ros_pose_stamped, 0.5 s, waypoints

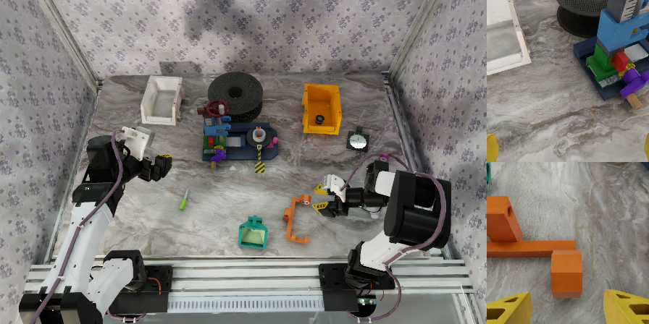R 219 -218 46, 19 84 -51, 98 -22 1, 41. L 301 250 196, 77 -34 -54, -41 -91 -1, 83. Camera -161 -6 947, 49 1 -87, -1 -100 -1
right_pose: {position: {x: 0.2186, y: -0.2182, z: 0.0457}, orientation: {x: -0.676, y: -0.545, z: -0.390, w: 0.307}}
right_gripper: {position: 0.0408}
left_pose: {position: {x: 0.3008, y: 0.2497, z: 0.1965}, orientation: {x: 0.856, y: -0.189, z: 0.471, w: 0.096}}
left_gripper: {position: 0.0830}

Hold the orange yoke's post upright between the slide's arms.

right_pose: {position: {x: 0.2265, y: -0.1822, z: 0.0189}, orientation: {x: -0.679, y: -0.540, z: -0.388, w: 0.311}}
right_gripper: {position: 0.0395}
left_pose: {position: {x: 0.3011, y: 0.2497, z: 0.1958}, orientation: {x: 0.857, y: -0.189, z: 0.470, w: 0.096}}
left_gripper: {position: 0.0823}
